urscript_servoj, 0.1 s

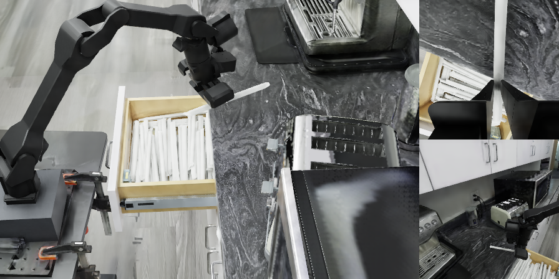R joints 32 130 106 -54 4 8, 419 248 54, 22 5 -98, 40 -91 4, 8. Camera 355 -771 864, 4 74 -68, 100 -6 0
servoj([0.5601, 2.2745, 1.8488, -0.9359, 0.0712, 0.1331])
rq_move(230)

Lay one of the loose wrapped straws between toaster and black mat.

servoj([0.5302, 2.4128, 2.0603, -0.9522, 0.1175, 0.2893])
rq_move(233)
